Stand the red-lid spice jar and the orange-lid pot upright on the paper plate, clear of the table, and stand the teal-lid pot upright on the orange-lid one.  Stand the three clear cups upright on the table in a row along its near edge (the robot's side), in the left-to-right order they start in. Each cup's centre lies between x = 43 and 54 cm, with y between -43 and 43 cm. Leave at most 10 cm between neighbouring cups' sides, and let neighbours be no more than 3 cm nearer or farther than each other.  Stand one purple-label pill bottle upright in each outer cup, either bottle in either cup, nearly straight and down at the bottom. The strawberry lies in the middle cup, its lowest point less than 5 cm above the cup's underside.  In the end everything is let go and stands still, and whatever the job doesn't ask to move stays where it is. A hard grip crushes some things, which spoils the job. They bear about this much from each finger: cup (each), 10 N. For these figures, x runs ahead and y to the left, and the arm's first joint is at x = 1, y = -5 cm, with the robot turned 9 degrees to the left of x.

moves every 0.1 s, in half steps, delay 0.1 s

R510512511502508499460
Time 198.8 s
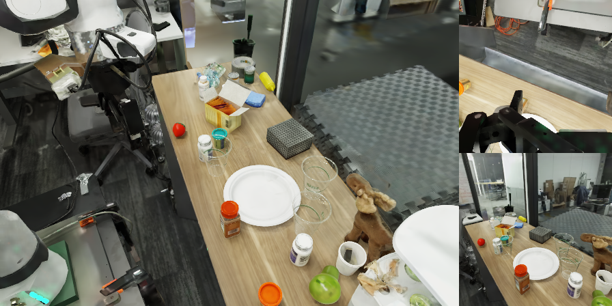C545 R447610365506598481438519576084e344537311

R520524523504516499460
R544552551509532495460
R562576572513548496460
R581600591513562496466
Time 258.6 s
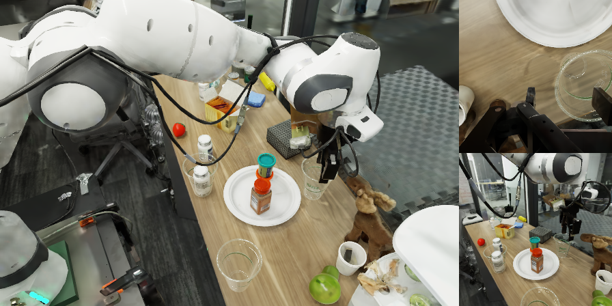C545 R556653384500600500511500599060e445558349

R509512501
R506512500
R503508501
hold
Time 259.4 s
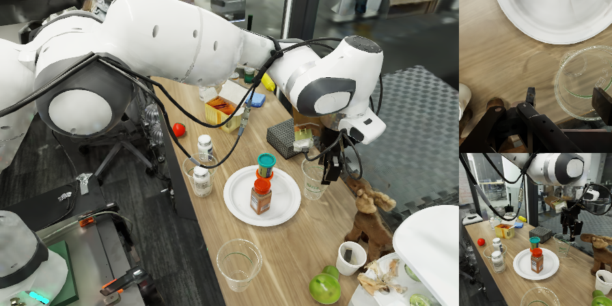C545 R558654384500600500510500600060e446559349

hold
hold
R497520499500500500468
R497540499500500500468
R497568499500500500471
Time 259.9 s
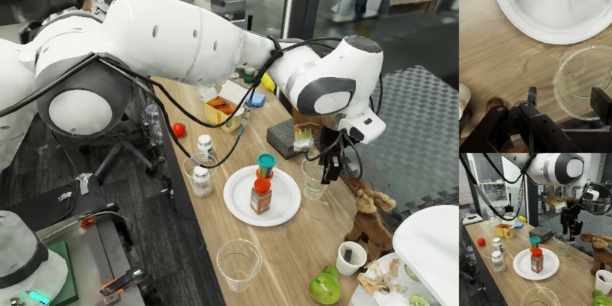C545 R558655384500600500510500600052e446560349

R500588500500500500481
R503592501499500498490
R504586501
R504558501
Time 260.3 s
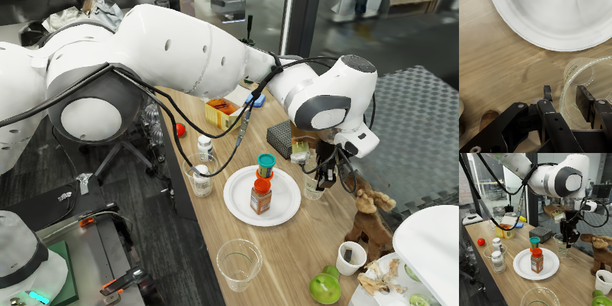C545 R557666384498600500510501600028e448563350

R504530501
R504510501
R504500501
R504500499
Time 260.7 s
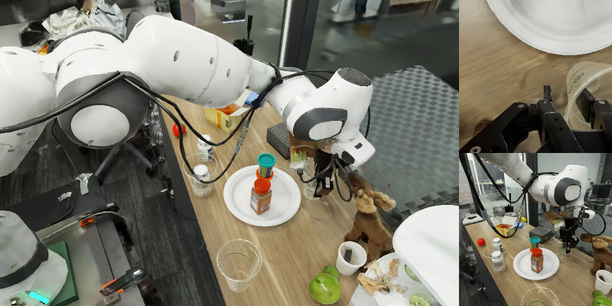C545 R557671384498600500510501600028e450565350

R504500499
hold
hold
R497502497
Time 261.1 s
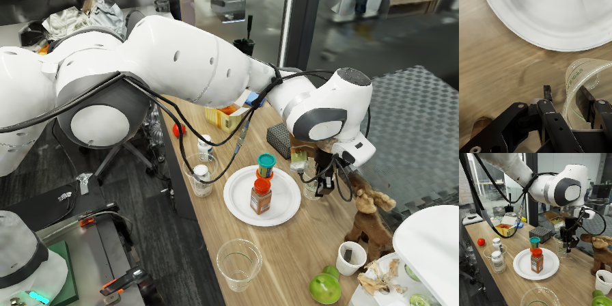C545 R558671385500600500510500600028e450565350

R497500497
R497498497
R497496497
R497496497
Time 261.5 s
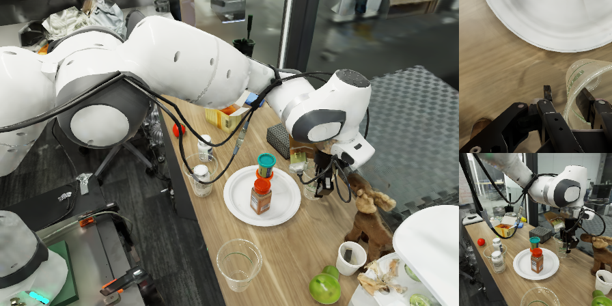C545 R558672385500600500510500600028e450565350

hold
hold
hold
hold
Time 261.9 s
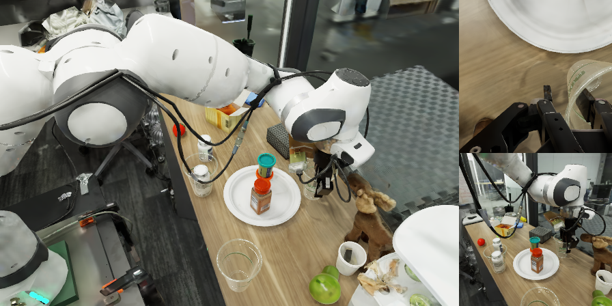C545 R557671384500600500510500600028e449565350

hold
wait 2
R503500501500502500485
R503500501500502500485
R501500485500504500488
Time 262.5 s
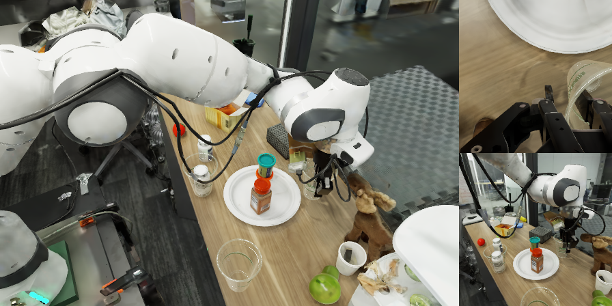C545 R557671384500600499509501600021e449564350

R503500470502508499500
R496500438500512500500
R491500415503516501500
R476498394503526501500
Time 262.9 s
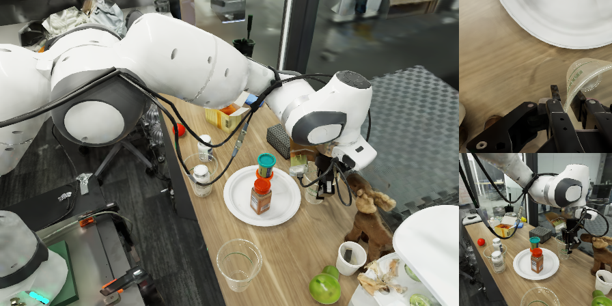C545 R558671379501600498512502599014e449563349

R462498386505536503500
R442498395505556503500
R426498409507570502500
R412496430507580502500
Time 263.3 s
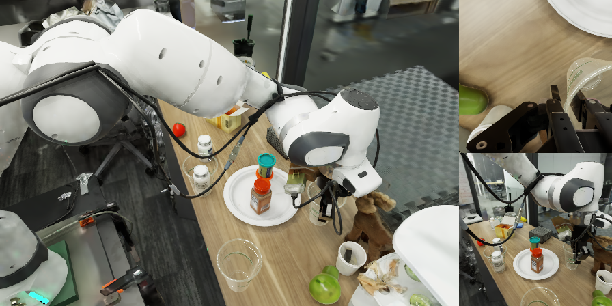C545 R555671361501600497531502595014e446558344

R403496444507584502500
R398496458504588501500
R398494471504588501500
R396494486504588501500
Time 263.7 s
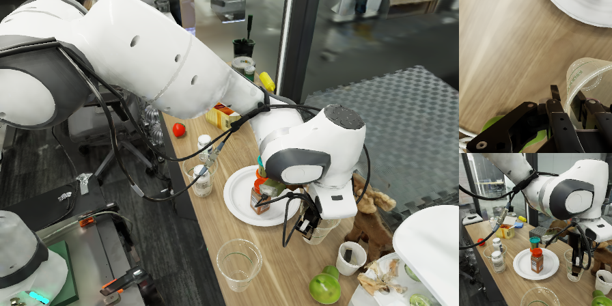C545 R544671350500600498567502574014e439549342

R397492494506588500500
R398492504506588498500
R399492512506590498500
R398492523506590498500
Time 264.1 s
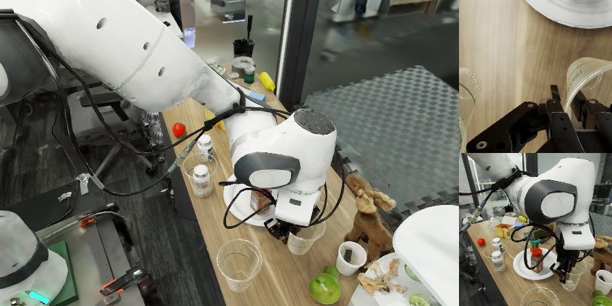C545 R531671348500600498592501538014e430542342

R399490531506590498500
R393490540506586498500
R387488548506582498500
R381488548504564499500
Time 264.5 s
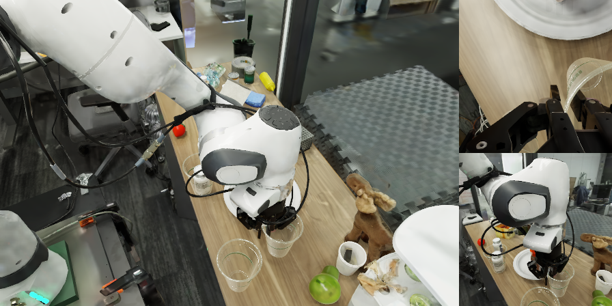C545 R516671352500600498600500495014e421536342

R377486547504546499500
R377484549502538499500
R380484550504540499500
R394484554503542497500
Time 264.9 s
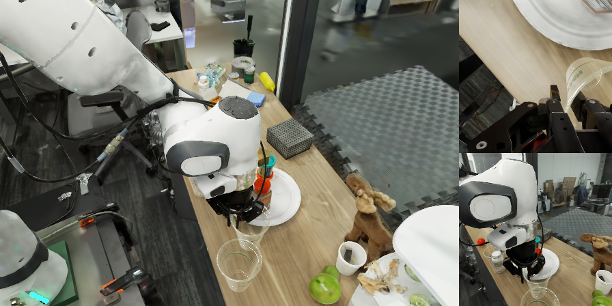C545 R499671359499600499595501469014e411531340

R406484554503542497500
R429484547501532497500
R447486538501522497500
R471488522501512497500
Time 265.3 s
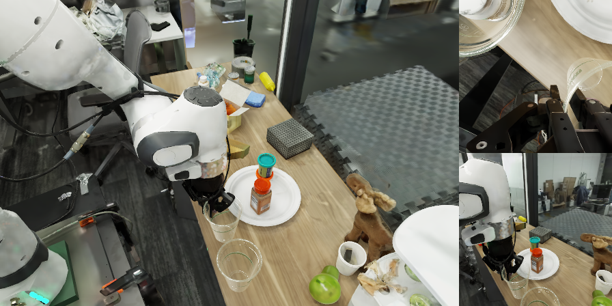C545 R484670367499600499588501453014e402528336

R489490512501508497500
R502492506
R508492504
R508492504
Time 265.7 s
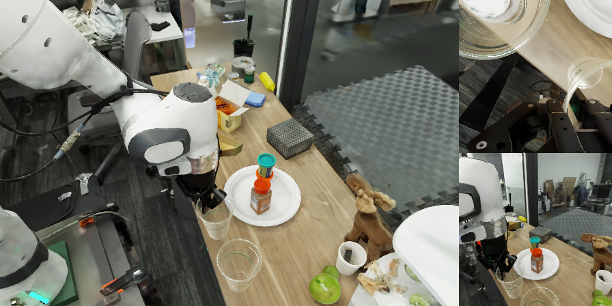C545 R481669368499600500586501450014e399527335

R508492504
R508494504
R507494502
R506496500
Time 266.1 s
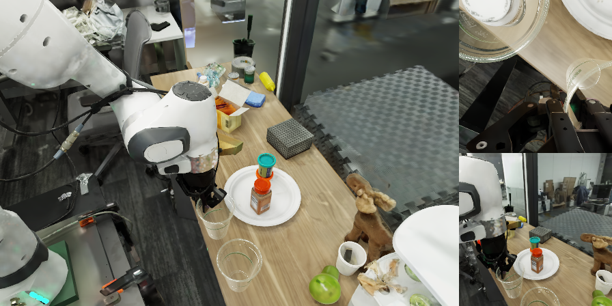C545 R481669369500600500586500449014e399527335

R506498498
R506500498
R504500499
hold
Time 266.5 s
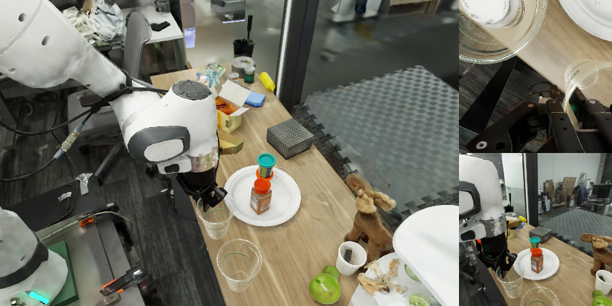C545 R482668369500600500586500449014e399527334

hold
hold
hold
R499502498499500503515
R499502498499500503515
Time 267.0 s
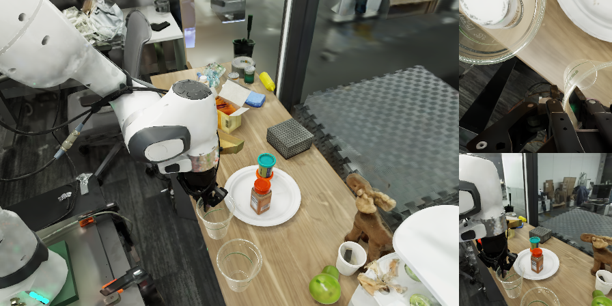C545 R482668369501600500586500449015e399527334

R499482498499500503512
R499462498
R499424503500498500500
R494390508
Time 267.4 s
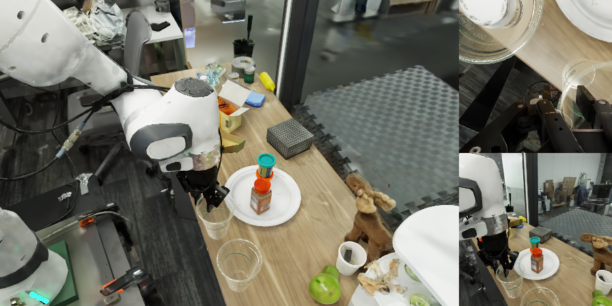C545 R482666369500600499586500449029e398527334

R476386550502488499500
R461394591502480499500
R445430634502470499500
R436464662501466502500
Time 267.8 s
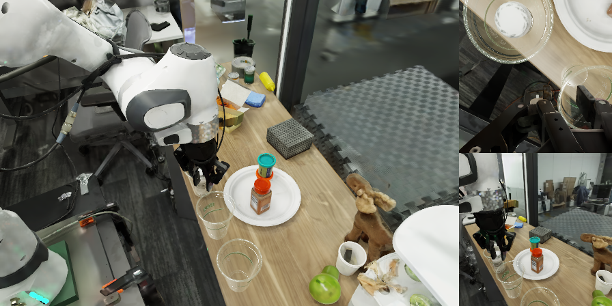C545 R481651376501600500589499455029e390526330

R431496674501462504500
R433516680500462506500
R440532680500462506500
R447540682500462506500
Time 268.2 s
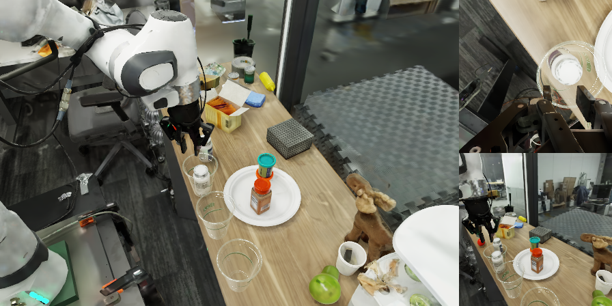C545 R471648401503600499597497474029e390526334

R449548683502464506500
R452552686502464506500
R454558686504462505500
R457564687504462505500
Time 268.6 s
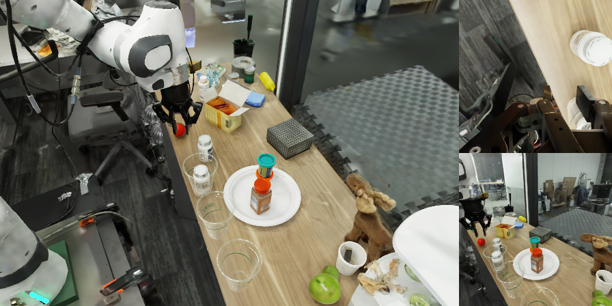C545 R462653427502600498600498494029e397529347

R462566671504464505500
R469566654503466503500
R482560618503472501500
R492552589503478501500
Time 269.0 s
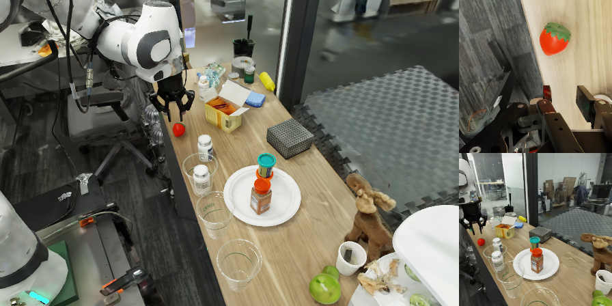C545 R455662450500600499600500509029e404534361

R501536554503484501500
R504520532502490499500
R506508519504492499500
R503502514504492499500
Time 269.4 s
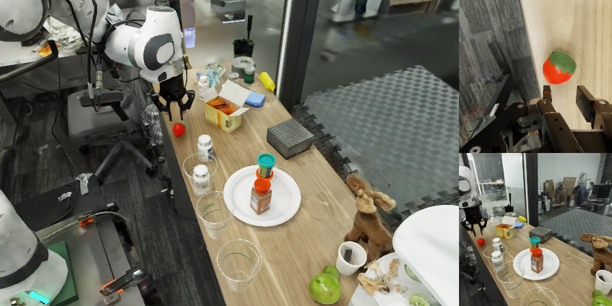C545 R454667457499600498599501514029e408539368

R501500510504492499500
R501500510502494499500
R499502509
R498502507
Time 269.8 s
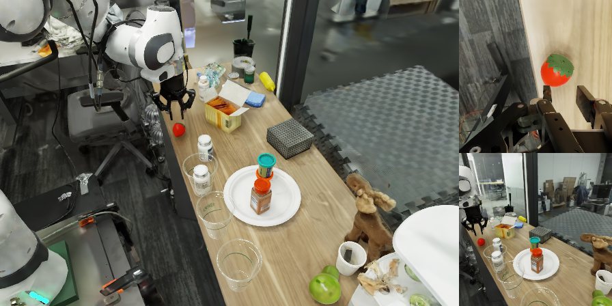C545 R454667458500600499599500516029e408539368

R499504504
hold
hold
hold
